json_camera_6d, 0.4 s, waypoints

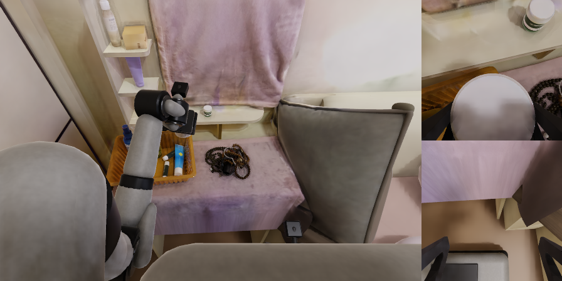R 223 332 655, 1 3 100, 100 1 -1, 89. L -90 -50 676, 11 10 99, 98 13 -12, 62. Base. Camera 589, 0 -70 -72
{"right": {"position": [0.223, 0.332, 0.655], "rotation": [0.012, -0.999, 0.033, 1.000, 0.012, -0.007], "gripper": 0.089}, "left": {"position": [-0.090, -0.050, 0.676], "rotation": [0.143, -0.986, 0.085, 0.984, 0.132, -0.123], "gripper": 0.062}, "base": [0.000, 0.000, 0.000]}

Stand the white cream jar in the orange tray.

{"right": {"position": [0.223, 0.332, 0.655], "rotation": [0.012, -0.999, 0.033, 1.000, 0.012, -0.007], "gripper": 0.089}, "left": {"position": [-0.157, 0.054, 0.663], "rotation": [-0.082, -0.990, 0.117, 0.995, -0.075, 0.064], "gripper": 0.021}, "base": [0.000, 0.000, 0.000]}
